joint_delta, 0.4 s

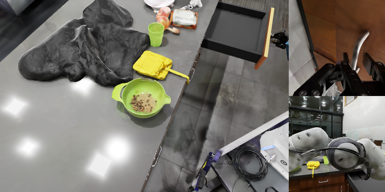R joints -53 63 -7 -80 92 125 -60, 529 -560 -101, 84 12 -53, 47 35 81, 28. Camera 55 621 763, 46 -23 -86, -46 -89 -1

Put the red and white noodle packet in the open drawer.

R503401473447426453554505
